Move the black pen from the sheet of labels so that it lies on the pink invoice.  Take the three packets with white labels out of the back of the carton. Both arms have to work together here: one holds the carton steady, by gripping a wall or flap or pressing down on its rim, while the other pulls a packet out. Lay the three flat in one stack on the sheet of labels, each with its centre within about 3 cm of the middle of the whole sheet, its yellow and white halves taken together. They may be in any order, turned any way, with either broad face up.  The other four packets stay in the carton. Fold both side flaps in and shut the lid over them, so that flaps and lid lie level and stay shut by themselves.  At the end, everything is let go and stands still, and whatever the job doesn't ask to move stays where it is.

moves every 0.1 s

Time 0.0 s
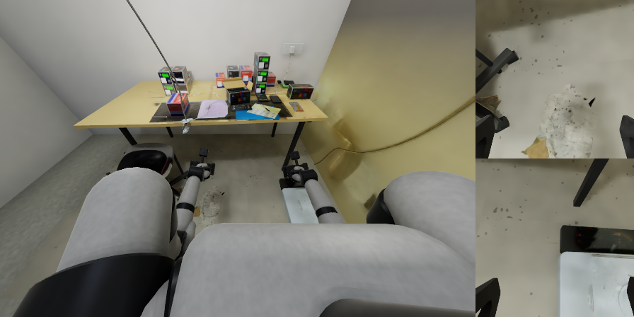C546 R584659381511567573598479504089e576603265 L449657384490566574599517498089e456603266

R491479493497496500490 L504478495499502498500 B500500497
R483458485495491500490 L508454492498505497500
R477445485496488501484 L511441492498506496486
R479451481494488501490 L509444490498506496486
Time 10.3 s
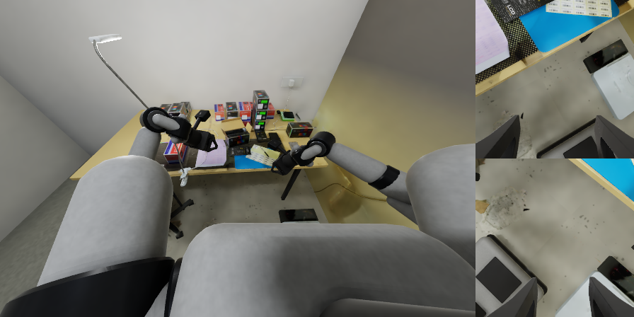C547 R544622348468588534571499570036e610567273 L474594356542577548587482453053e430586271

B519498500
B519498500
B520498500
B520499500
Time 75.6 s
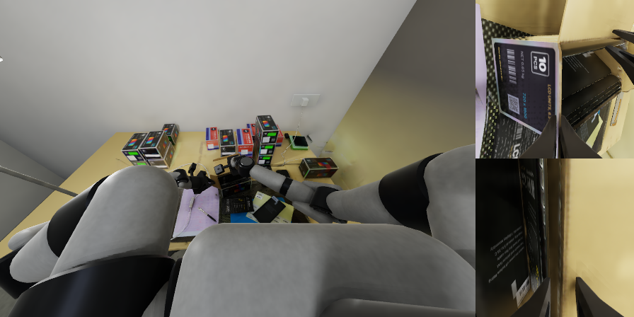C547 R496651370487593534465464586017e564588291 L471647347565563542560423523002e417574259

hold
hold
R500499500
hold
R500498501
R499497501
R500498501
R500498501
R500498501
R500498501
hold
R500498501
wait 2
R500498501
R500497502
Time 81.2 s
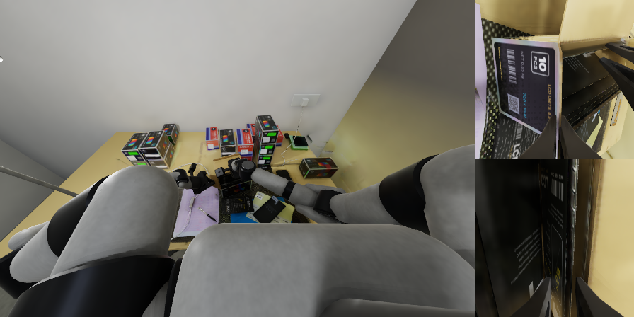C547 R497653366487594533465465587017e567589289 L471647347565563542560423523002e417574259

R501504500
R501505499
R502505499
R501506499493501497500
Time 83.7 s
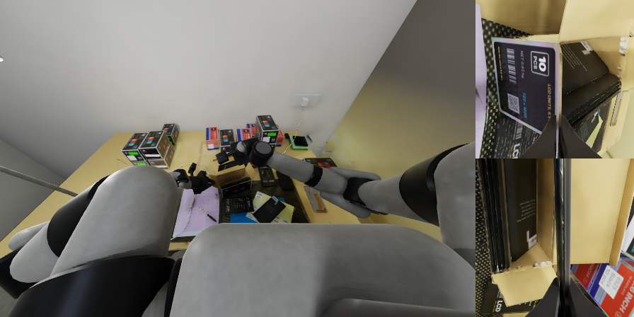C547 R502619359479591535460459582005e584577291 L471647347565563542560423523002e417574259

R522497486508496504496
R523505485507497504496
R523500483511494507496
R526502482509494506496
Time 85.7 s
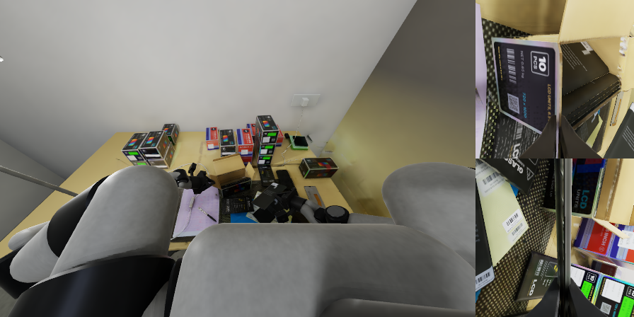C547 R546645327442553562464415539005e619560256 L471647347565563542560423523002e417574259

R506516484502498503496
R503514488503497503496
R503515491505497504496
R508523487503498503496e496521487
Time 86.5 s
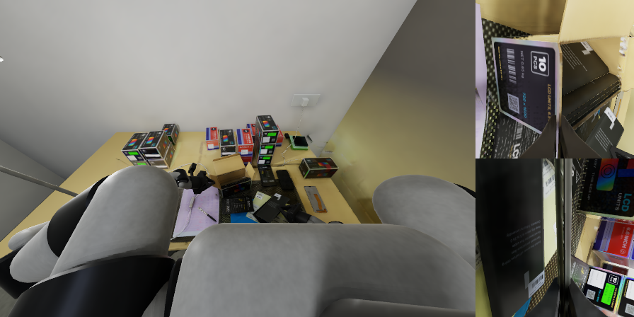C547 R551659320439548563466412534005e616571251 L471647347565563542560423523002e417574259

R494506500e496514490
R495505499e496513488
R494507494
R491504492
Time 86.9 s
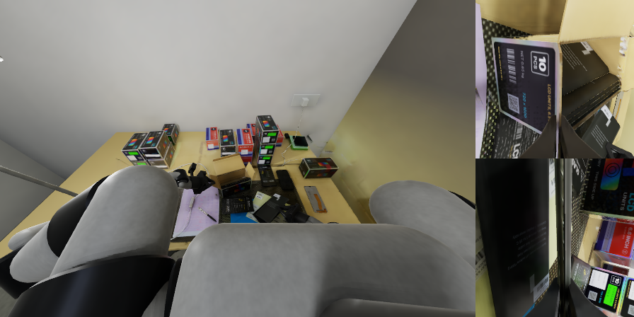C547 R551662321438547563467412533005e615576248 L471647347565563542560423523002e417574259

R495504496
R497505498
R496504499e496511488
R496500499501499501540e497509488
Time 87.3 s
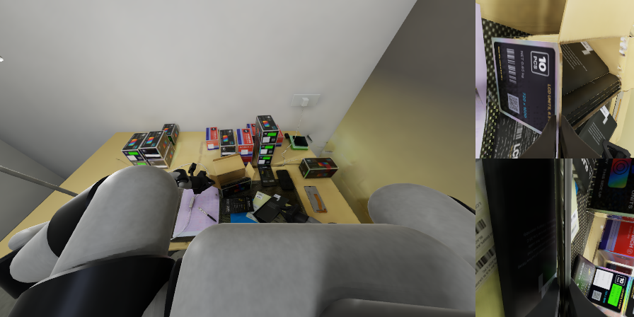C547 R552664322439547564466412533009e614578246 L471647347565563542560423523002e417574259

R493500494500499501540
R491499493499498502540
R493497496500499501521
R493497497500499501508
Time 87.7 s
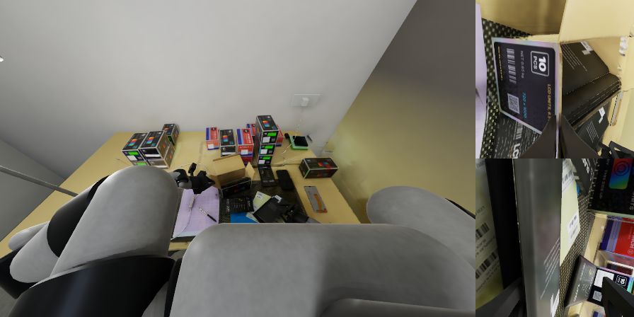C547 R551664321439547564467412533054e614579245 L471647347565563542560423523002e417574259

R494497497
R497499497
R498499498
R498499498
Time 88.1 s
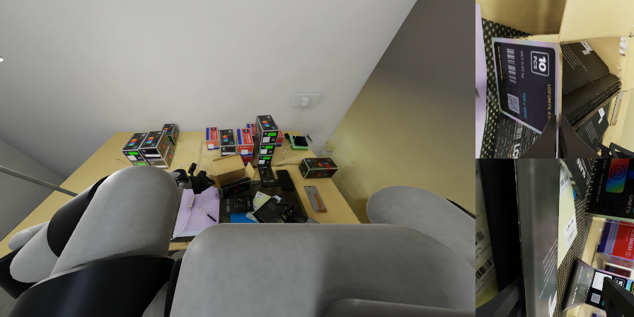C547 R550664321438546564467411533055e614579245 L471647347565563542560423523002e417574259

hold
hold
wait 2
R508498492
R517496483
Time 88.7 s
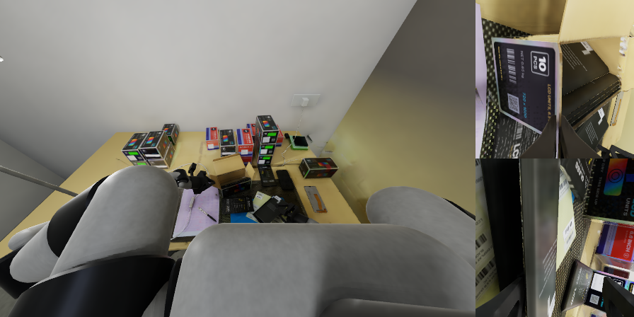C547 R551663319437546563467411532055e615576245 L471647347565563542560423523002e417574259

R515478487494502496500
R506459497487505492500
R494453511487504490494e518447516
R494463517487504488494
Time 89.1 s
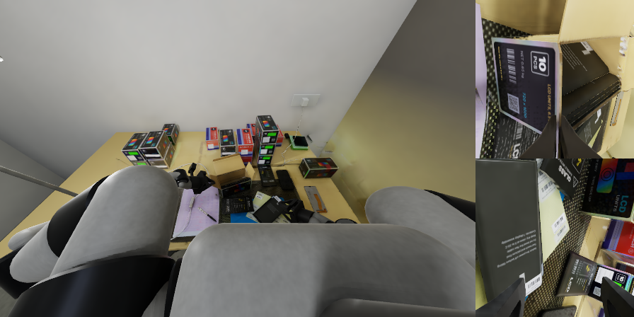C547 R550649317446562557460422548051e622561249 L471647347565563542560423523002e417574259

R484478518486505489486
R476486519487505491489
R481491517492504495495
R478490516491504495500
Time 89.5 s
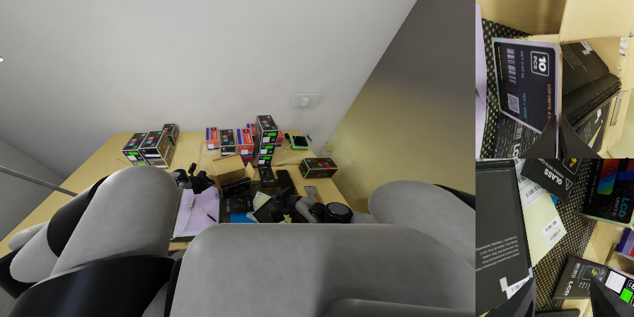C547 R543644323456575549456434561037e621561250 L471647347565563542560423523002e417574259

R476492519488505492500e487522516
R475488520493504496500e488517519
R478486526494503494490
R481492525490505490490
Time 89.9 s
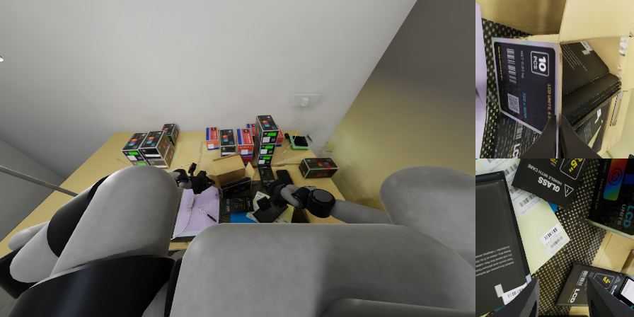C547 R536643328468587538453451573033e616569256 L471647347565563542560423523002e417574259

R475490518492503496494
R475488519492503496489e478514531
R479493520488505491489e472511540
R477488521493504494495
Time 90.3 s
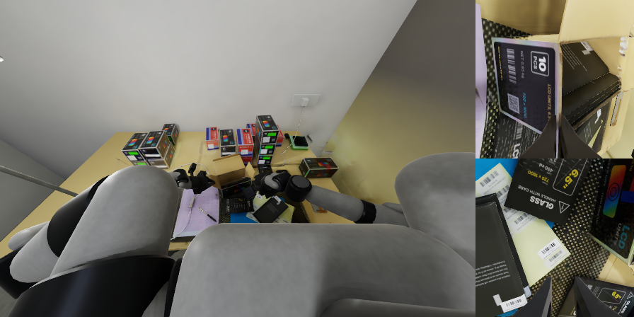C547 R524640334480595523454470583015e605578269 L471647347565563542560423523002e417574259

R474485524494503495500
R476494520488504492500
R477494518491504494500
R475493523494503496500
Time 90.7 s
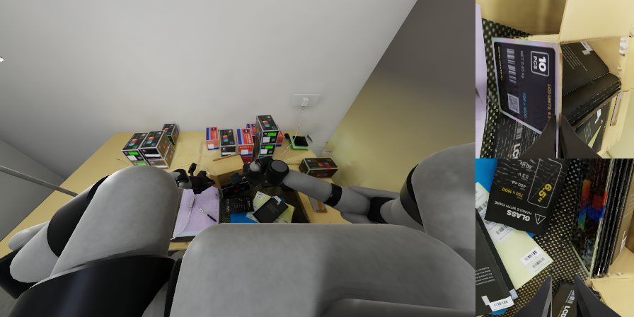C547 R515638341489599512456485588015e592581282 L471647347565563542560423523002e417574259

R477503523491503493500e462490538
R479505521491504494500e464484536
R476500524493502496500
R477507527492503495500
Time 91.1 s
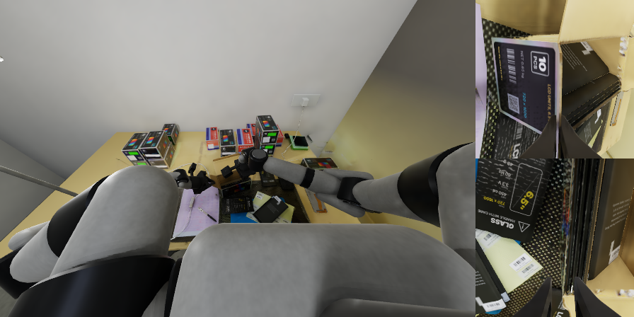C547 R508642350499600500459500591015e578577294 L471647347565563542560423523002e417574259

R478512524491503495500
R482505515494502498500e468482520
R485503513497501499500e475480517
R492506515498501497500
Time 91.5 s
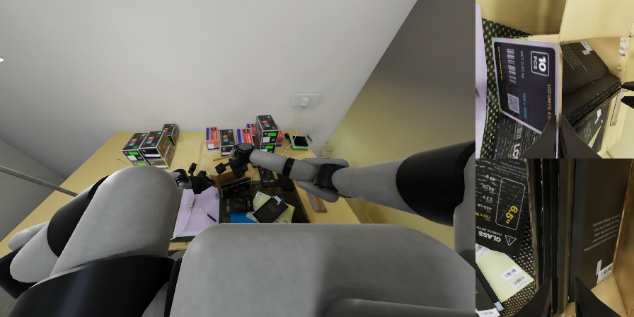C547 R502647355504599490462511592015e564573301 L471647347565563542560423523002e417574259

R493510512497502498500
R491507509
R494506505e486490506
R498508501e492490505
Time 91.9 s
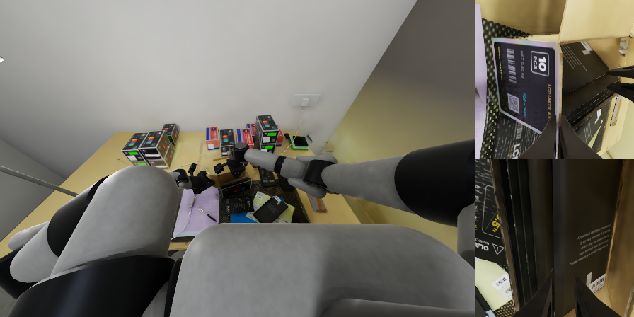C547 R500651357505599488463513592015e557572303 L471647347565563542560423523002e417574259

R501505502
R500504504
R499505502
R499506501
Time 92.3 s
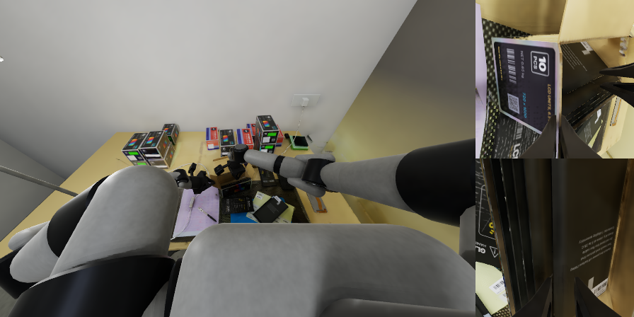C547 R500653357505599488463513592015e556571303 L471647347565563542560423523002e417574259

R500505501e495495502
R500502502e495494503
R500498502
R499497503
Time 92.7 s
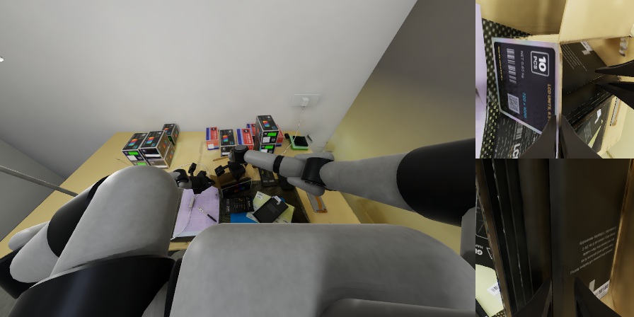C547 R501655358506599489463513592015e556570303 L471647347565563542560423523002e417574259

R499498501
R499498501
R499498501
hold
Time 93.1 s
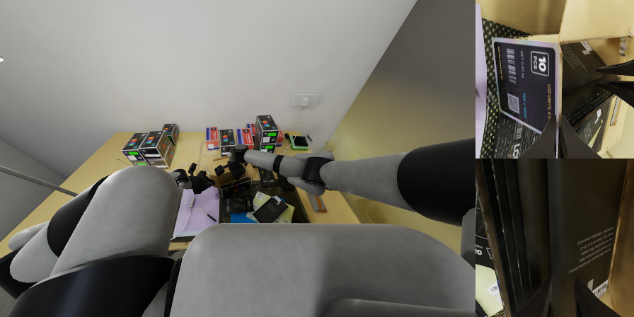C547 R500654358505599489463512592015e556570303 L471647347565563542560423523002e417574259

hold
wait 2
R501502498
R502504496
R502504496
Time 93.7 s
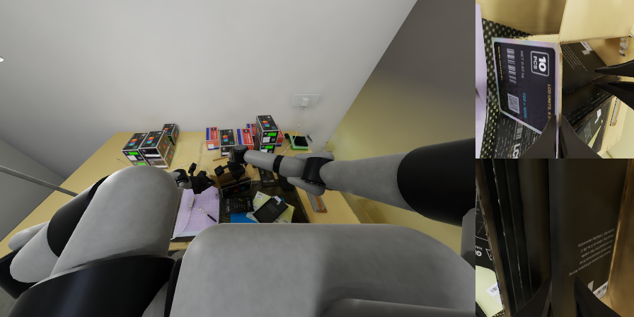C547 R500655358505599489463512592015e556570303 L471647347565563542560423523002e417574259

R501504498
R501505498
R501506498e495498501
R501505499e495497501
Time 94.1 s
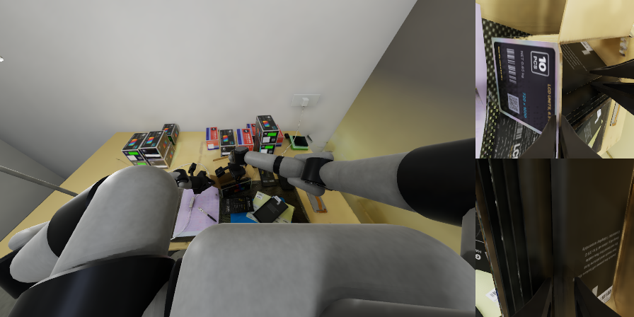C547 R501657357505599489464512592015e555570303 L471647347565563542560423523002e417574259

R500502500
R499502500
R500502500
R500503500
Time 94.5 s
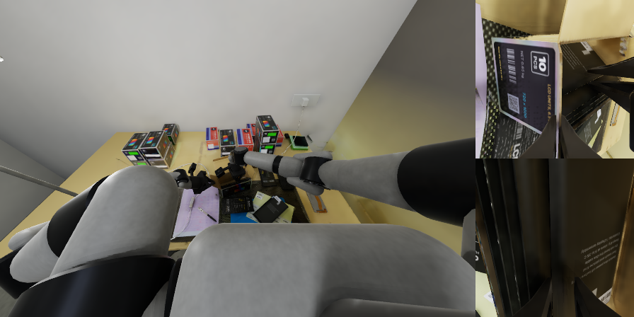C547 R501657357505599489463512592015e554570304 L471647347565563542560423523002e417574259

R500500500
R500500500
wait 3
R500501500
hold
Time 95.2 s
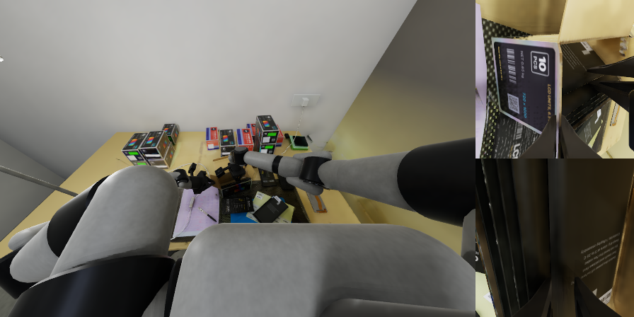C547 R501658357505599488463513592015e554570304 L471647347565563542560423523002e417574259

hold
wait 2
R499500502
R498498504
R497497506
